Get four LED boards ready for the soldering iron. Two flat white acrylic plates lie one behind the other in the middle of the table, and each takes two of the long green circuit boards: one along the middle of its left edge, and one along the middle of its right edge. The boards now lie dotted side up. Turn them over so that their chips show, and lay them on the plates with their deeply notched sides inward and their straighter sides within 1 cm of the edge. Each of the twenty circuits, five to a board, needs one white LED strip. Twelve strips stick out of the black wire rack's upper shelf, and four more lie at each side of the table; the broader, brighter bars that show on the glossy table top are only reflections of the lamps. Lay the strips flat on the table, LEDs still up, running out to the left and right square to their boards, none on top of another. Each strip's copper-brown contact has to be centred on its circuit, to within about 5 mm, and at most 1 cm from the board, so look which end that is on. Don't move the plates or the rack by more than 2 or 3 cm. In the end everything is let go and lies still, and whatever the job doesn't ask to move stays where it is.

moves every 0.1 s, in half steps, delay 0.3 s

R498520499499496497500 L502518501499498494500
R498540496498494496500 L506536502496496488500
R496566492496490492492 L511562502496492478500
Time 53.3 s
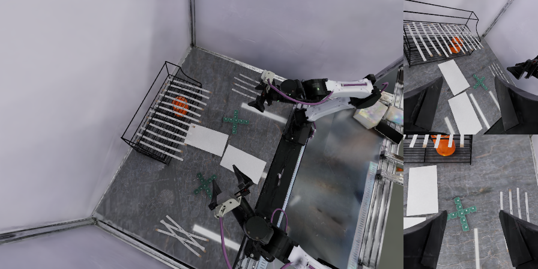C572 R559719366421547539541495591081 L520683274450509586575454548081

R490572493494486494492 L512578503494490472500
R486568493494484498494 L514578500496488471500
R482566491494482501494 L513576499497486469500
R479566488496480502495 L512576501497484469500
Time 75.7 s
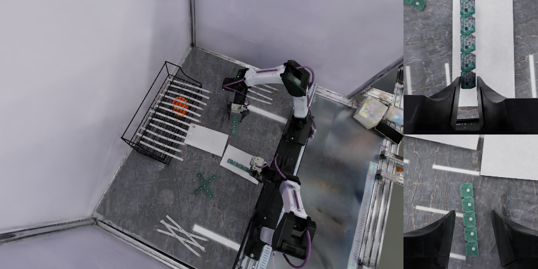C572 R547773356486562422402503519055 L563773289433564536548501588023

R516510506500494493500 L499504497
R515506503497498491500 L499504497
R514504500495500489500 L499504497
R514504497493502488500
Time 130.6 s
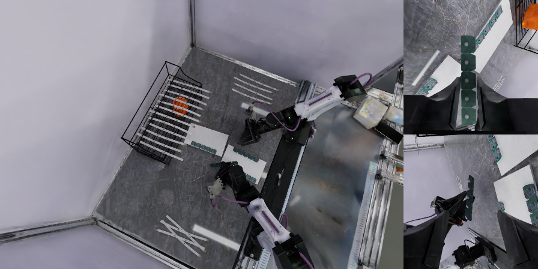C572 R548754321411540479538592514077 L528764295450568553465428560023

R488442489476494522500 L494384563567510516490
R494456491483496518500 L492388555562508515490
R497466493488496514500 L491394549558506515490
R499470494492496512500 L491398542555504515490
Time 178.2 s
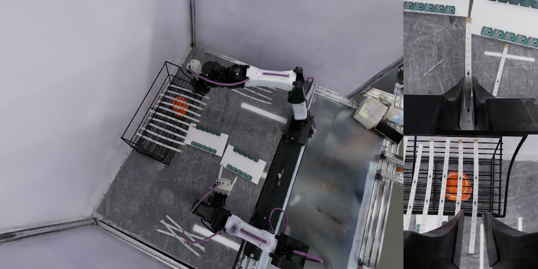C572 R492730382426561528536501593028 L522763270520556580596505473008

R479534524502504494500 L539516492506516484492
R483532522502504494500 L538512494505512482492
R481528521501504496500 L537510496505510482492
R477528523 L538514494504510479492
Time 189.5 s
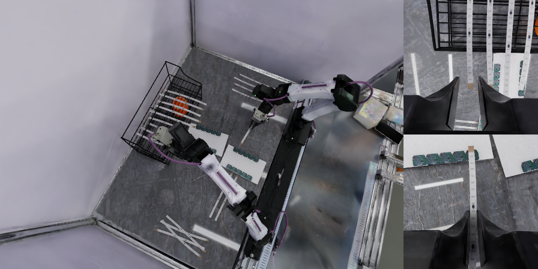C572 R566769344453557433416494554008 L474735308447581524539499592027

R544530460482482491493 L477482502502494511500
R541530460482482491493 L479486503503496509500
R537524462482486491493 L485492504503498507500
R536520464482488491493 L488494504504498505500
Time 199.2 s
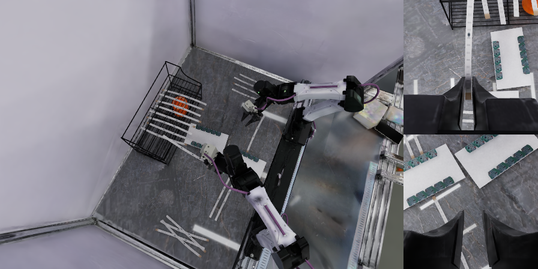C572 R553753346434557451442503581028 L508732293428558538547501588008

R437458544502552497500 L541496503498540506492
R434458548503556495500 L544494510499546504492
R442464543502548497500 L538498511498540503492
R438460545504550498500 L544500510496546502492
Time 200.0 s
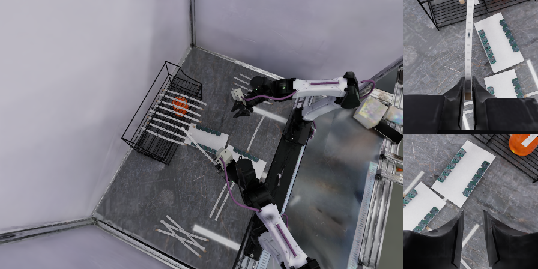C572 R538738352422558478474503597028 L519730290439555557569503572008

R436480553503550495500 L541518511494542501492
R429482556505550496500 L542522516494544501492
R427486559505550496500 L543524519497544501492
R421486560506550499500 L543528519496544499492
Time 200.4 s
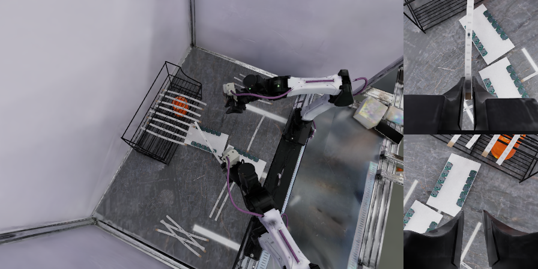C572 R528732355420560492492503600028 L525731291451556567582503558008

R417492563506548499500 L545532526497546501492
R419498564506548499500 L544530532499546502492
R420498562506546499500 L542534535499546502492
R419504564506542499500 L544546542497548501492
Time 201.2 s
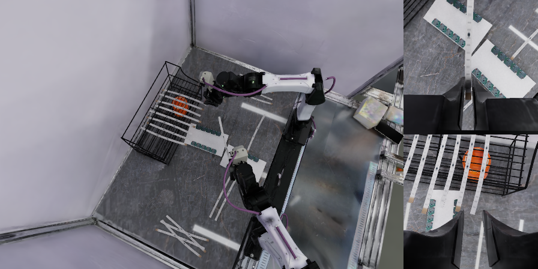C572 R504728366424562518524502597028 L535741295478561576597504525008

R439522563506522499500 L544560556500546500492
R437526569506520499500 L546566557498546499492
R439530570506518499500 L549566557498548499492
R443532568506516499500 L548562558501548498492
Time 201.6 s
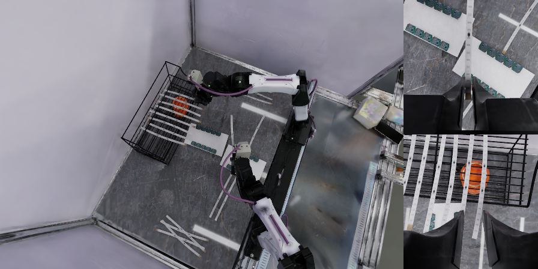C572 R493730369425563522530502595028 L541750301493565575600503506008

R454528561506514499500 L546558557501546498492
R467524553506514499500 L539542557506542499492
R479518546506512499500 L534528557507538500492
R482514541506512499500 L529512558512534501492
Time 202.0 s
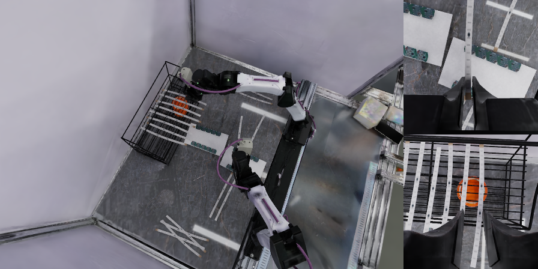C572 R483733374426563524533502594028 L547763306509570570599500488008

R484512542507510500500 L524502554512530501492
R488514540506510499500 L521500548513526499492
R495516540506510499500 L518500541511524498492
R496514538506510499500 L517500536509520497492
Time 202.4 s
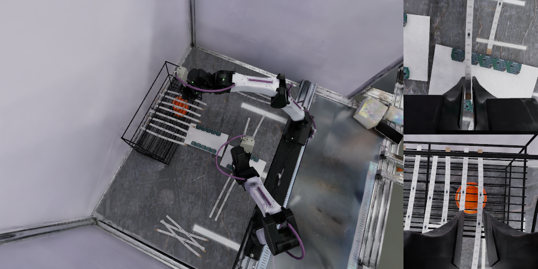C572 R479734375426563525533502594028 L552772310519573566597498474008

R497512537507510500500 L517498536508520498492
R496512535506510502500 L517498536508518498492
R496512535506510502500 L518498534508518498492
R495512533506510502500 L518498531508518498492
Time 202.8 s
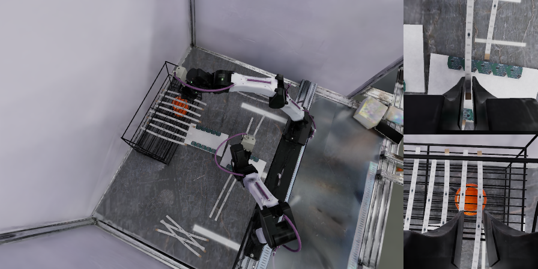C572 R479735376427563525534502594028 L553775313523573565595498468008

R496512528506508499500 L514494529508516498492
R496514517504506498500 L511488527509512497492
R498512506 L509486526509510497492
L509486523509510497492
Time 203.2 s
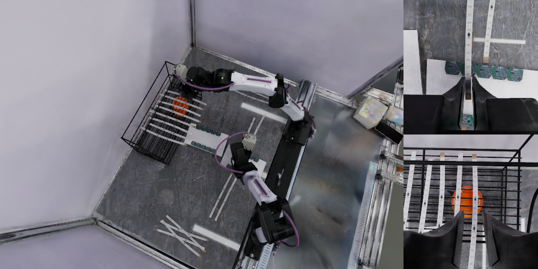C572 R479734379427562528536501593028 L554776314526573563593498464008

R499484497 L509486523509510497492
R499482497 L508488520508508498492
R501482496 L506494513506506499492
R499482494 L504498505
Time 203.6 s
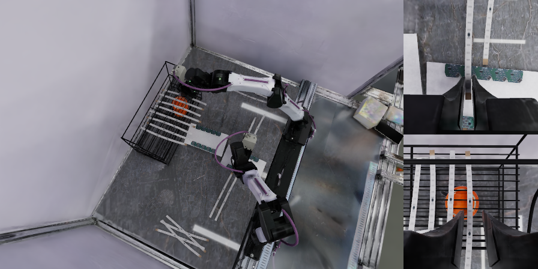C572 R478739381429564530538499592028 L555776315527572564593498462008

R501482496
R501484496
R501490496
R501492496
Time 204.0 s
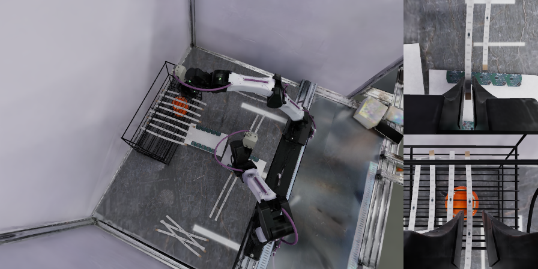C572 R478738381429563530538499592028 L556775318530570565591499459008

R502492497
R503494499
R503496499
R502496497
R502496497
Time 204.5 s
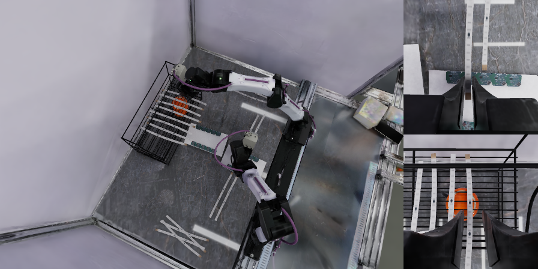C572 R478737381428563530538499592028 L556775318530570565591499459008

R504496498
R503496499
R503496499
R503496499
R503498499
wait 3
R501508498
R500508500
R500508500
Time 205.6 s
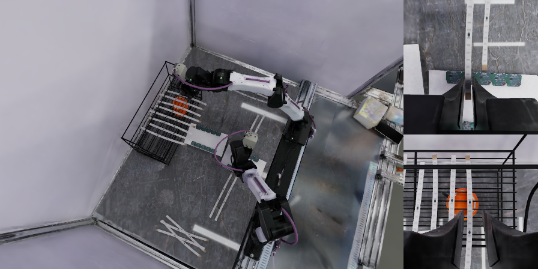C572 R478736381428562530538500592028 L556775318530570565591499459008

R498508499
R499508497
R493518500 L505502511
R484530502 L512504522
R483538503 L520508542497500501492
R482546502 L522510553
R482550502 L517510550
R483550503 L512514537496496499492
R484540502 L507514529496496499492
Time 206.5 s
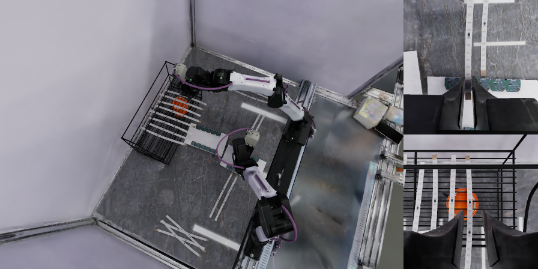C572 R478736381428562530538500592028 L558775321531570564590500457008

R484534502 L505512525
R484530502 L503516514
R487522501 L499520504
R487518501 L496522502
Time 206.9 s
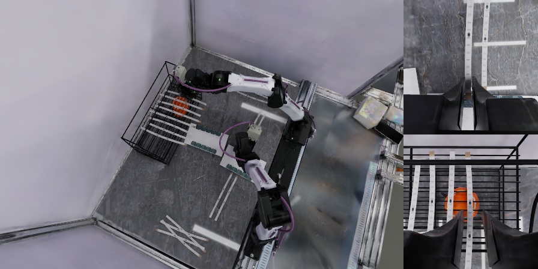C572 R478740381428563530538499592028 L561777327531571563590500456008

R487520501 L496520499
R488520499 L493520496
R490520501 L493516493
R492522502 L492516487
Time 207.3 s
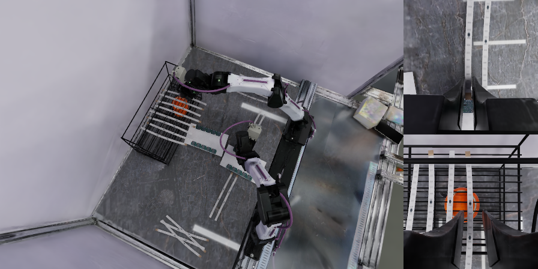C572 R477741381428562530538499592028 L561780328531572562590499456008

R494524501 L494518484
R497524501 L495520482497496498492
R500516500 L497520483497496498492
L497518483497496498492
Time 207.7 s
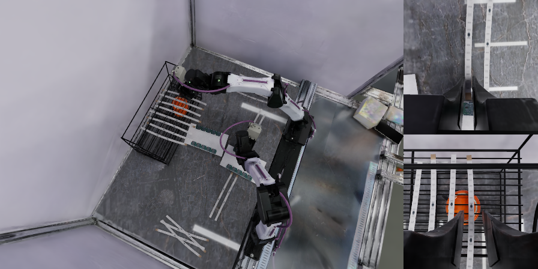C572 R476741381427561530538500592028 L561779329531571564590500456008

R502496501 L496516485497496498492
R500494500 L497514486
R500496500 L497508493
R502496501 L497502498
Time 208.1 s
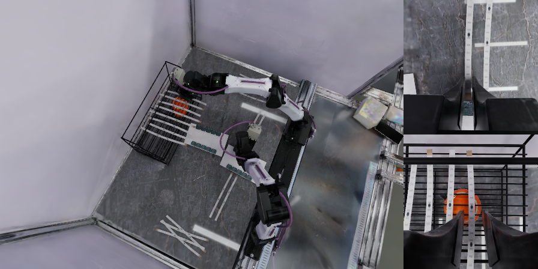C572 R476744381428563530538500592028 L561780329531571563590500456008

R500496500 L496500499
R500496500 L496500499
R500496500 L497500498
R500496500
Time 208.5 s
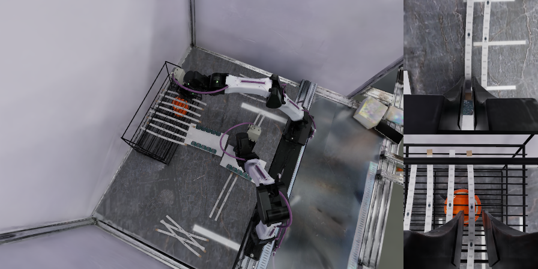C572 R476744381428563530538500592028 L562782327531571563590499457008

R500496500
R500496500
R500496500500500500472 L500500500500500500514
R500496500500500500472 L500500500500500500511
R502496501500500500482 L500500500500500500510
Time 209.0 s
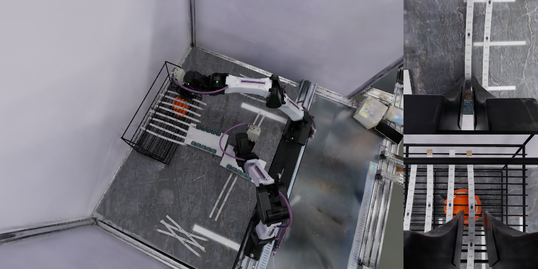C572 R476744381428563530538500593028 L561782327530571563591499458008

R502496501500500500493
R500496500500500500493
R500496500500500500493
R500496500 L500496500
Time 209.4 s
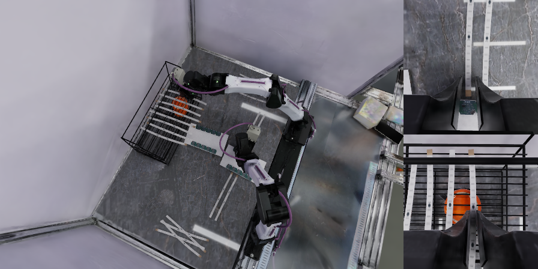C572 R476744381428563530538500593008 L561782327530571563591499458019

L500494500
L500480500
L500466500
R504492498501500503493 L486444496498492499500
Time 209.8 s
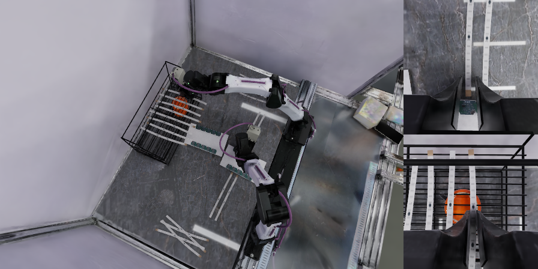C572 R476743381428563530538500593008 L561782327530571563591499458019

R507482497 L471420493500484500500
R516464494504500508493 L443404491503468502500
R525444488505500511493 L423400489506458502500
R544428481506494516493 L414408488503452502500
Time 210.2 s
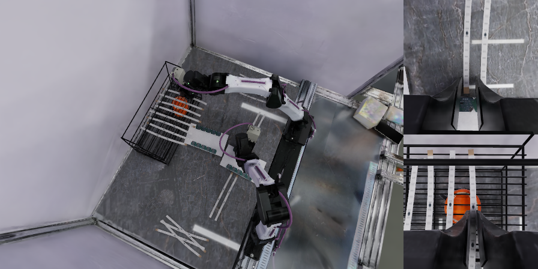C572 R476743381428563530538500593008 L561781325530573561591497459019

R558410478507490519493 L413420483502450501500
R546414478507490522493 L438440485500460500500
R544412470505484525493 L445442489500464500504
R550424461505478525493 L446438490502466501500
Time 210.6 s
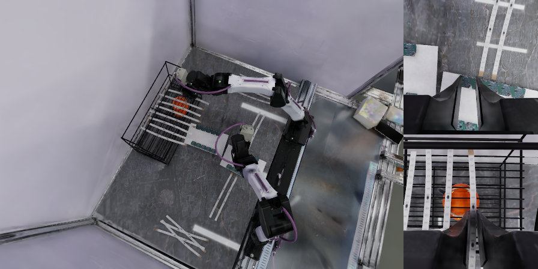C572 R481743381428563530537499593008 L550770323517572567597498477019

R564446454505474518493 L443436491503464502500
R571442449504470519493 L436428491505462503500
R567436446504468522493 L435424493505462503500
R571442444504466522493 L435424493505462503500
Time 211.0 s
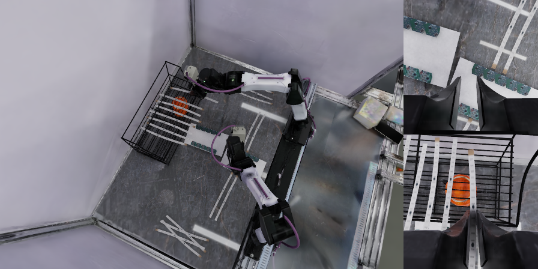C572 R490735378423559526532499595008 L542767319505574567600497495022

R574452444504462519493 L433424489505462503500
R577464443502460518493 L433426484503460502500
R572474447502462516493 L436428484503462502500
R574484451501460513493 L435426485505462503505
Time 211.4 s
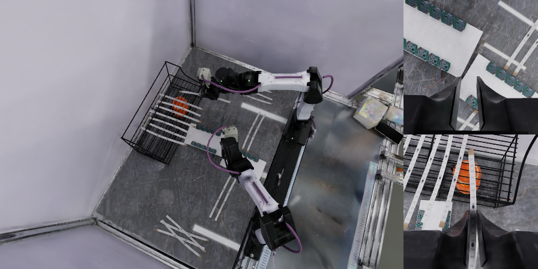C572 R503730372418554517519499598008 L533761317492574567599498514022

R574492451502458511493 L435426483504460505505
R572500457502460508493 L439428483502462504500
R576506459501458506493 L435424483504460505500
R578510459501458506493 L432424479502460504500
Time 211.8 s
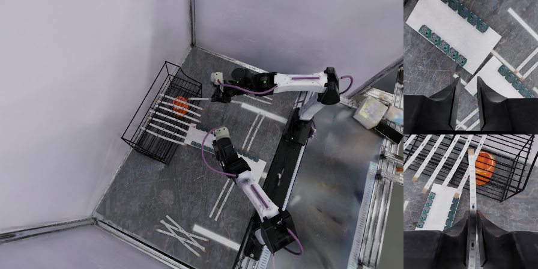C572 R514727365414551502502499600008 L524755314481574564595498531025

R576514459501458503493 L437432479502462504500
R579526457500458500493 L434436480501460503500
R582534454500456500493 L436444481501460503500
R582544456499458497493 L438452485499462502500
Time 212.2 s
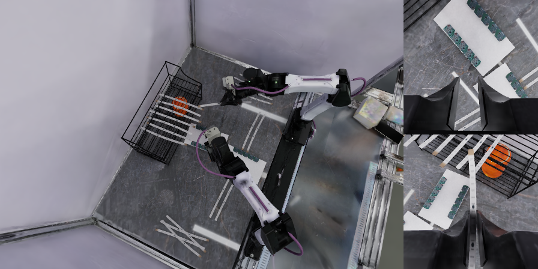C572 R525728360414550487484498599008 L514748311469574560588498548027

R583552455498458496493 L435464490497462501500
R582552456498458496493 L434470494496460499500
R579556457498458496493 L436472498496462499500
R579564457498458496493 L433474503496460499505
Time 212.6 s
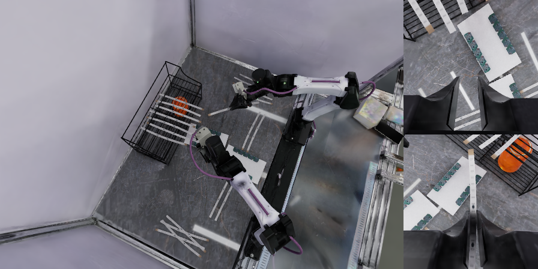C572 R536731355418550472467497594008 L505740309458572555578498563027

R579566457497458498493 L432474508496460499505
R579572457497458498493 L431478509494460501500
R579574457497458498493 L433482510494458501500
R578574456497458498493 L434484509494458501500
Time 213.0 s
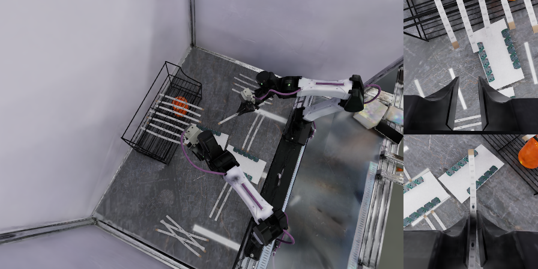C572 R546738351424551459451497587008 L496737311450573546566498575029

R578578456497458498493 L433484510494458501500
R561558463495468497493 L451488501494468501500
R562558465494468498493 L464492493493474500500
R565558464494466498493 L475494488493478500500
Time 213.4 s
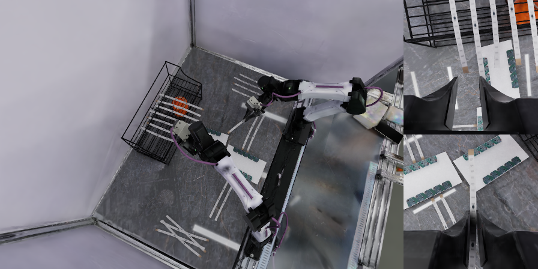C572 R555749346433552447437498578008 L485734315443573536552498586031

R577576460493464496493 L472486496494478501500
R565560464493470496493 L476488496496482502500
R563558463491470496493 L485496490494486501500
R561556466491472496493 L495500482493490500500
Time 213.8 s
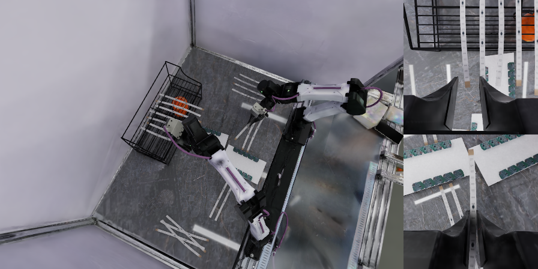C572 R562757343441553439427497568008 L479734317439574529542498591031

R565562464490472493493 L496494485493494503500
R564558466490474493493 L493490488495494504500
R556546467489478495493 L491490492497496505500
R545530472489484495493 L493492493
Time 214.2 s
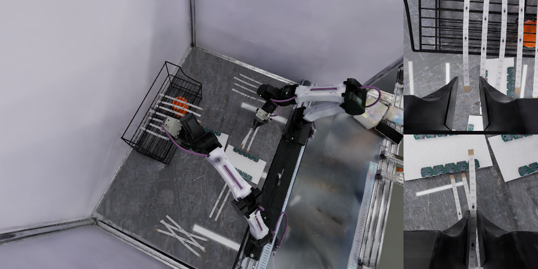C572 R569764341449554433419496558008 L478734318439575526537498593031

R542526473487486494493 L496498495
R539524473487488494493 L498500496
R542526473487488491493
R544526474487490491493
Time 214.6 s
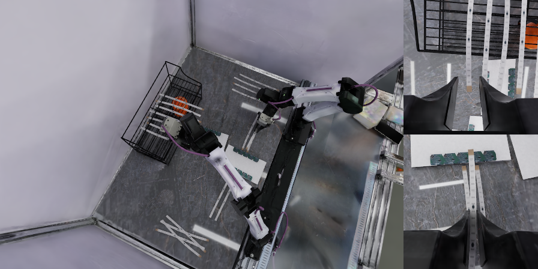C572 R573770339455555430414495551008 L477733317437574524536500593031

R542524473487490491493
R544524474487492491493
R542522473485492490493
R538516475485494490493
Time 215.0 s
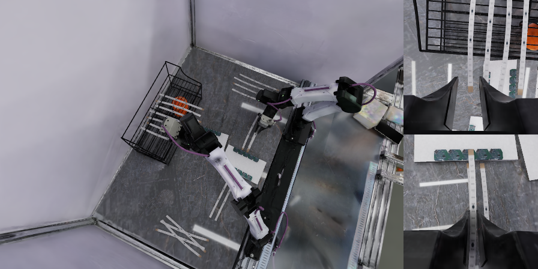C572 R575772338458556428412495547008 L477733316436574523535501594031

R533512476485496490493
R532510478485496490493
R532508478485498490493
R532508478485498490493
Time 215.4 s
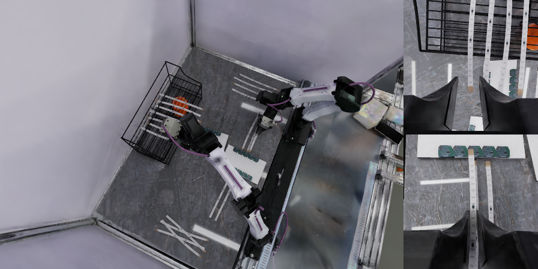C572 R576774338461556427410494544008 L477733316436574523535501594031

R532506478485498490493
R525504481487500491493
R516502487491500496493
R507500493
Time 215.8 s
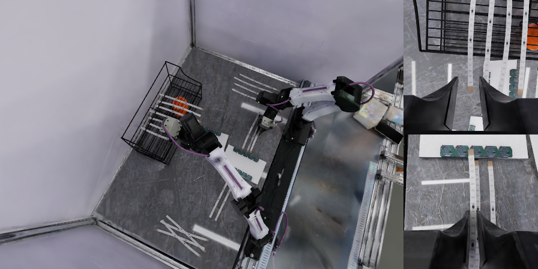C572 R577775337462555426410496543008 L477733316436574523535501594031

hold
R497496501
R498498503
R498498503
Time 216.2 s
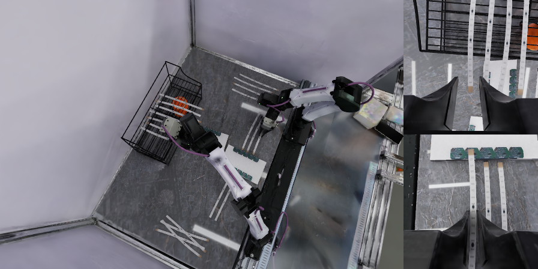C572 R580775335464553423410501543008 L477733316436574523535501594031

hold
hold
hold
hold
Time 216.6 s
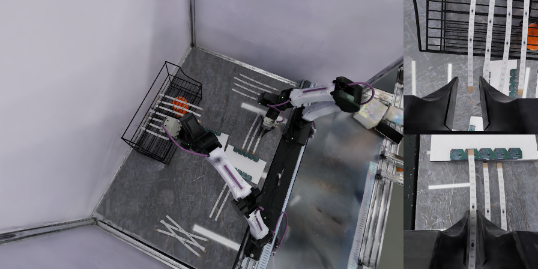C572 R580775335463552423410500543008 L477733316437574523535501594031

hold
R504508512 L499508502
R507512522501498498493 L498520499
R508512520 L498518499
R503516509 L498506499
R495512504504494505493 L497484505508500506500
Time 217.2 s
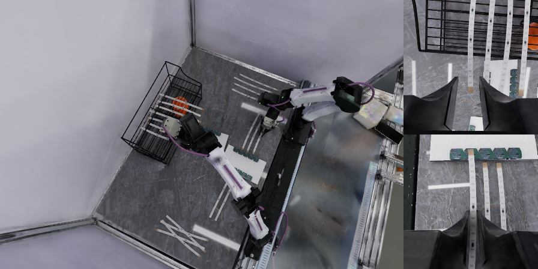C572 R580775336462552423410500544008 L477735316437574522535501594031

R491510503504496505493 L497480505508500506500
R489512502504496505493 L498480503508500506500
R491516499 L501484503508500506500
R494518498 L502486501507500504500
